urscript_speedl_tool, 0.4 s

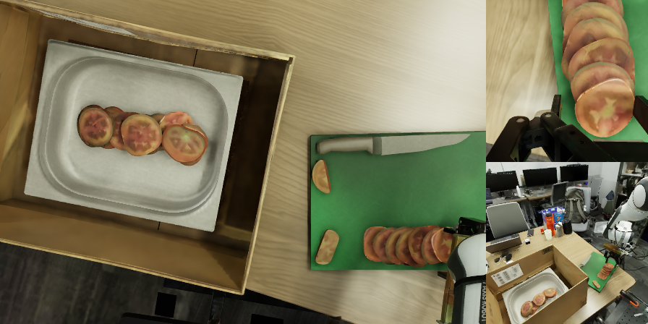R 283 1210 -304, -36 93 -1, 11 5 99, 70. Camera 1256, -6 99 -12, 100 6 0

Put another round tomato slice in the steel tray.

speedl(in_tool([0.000, 0.000, -0.002, 0.00, 0.00, 0.00]), a=5)
rq_move(37)
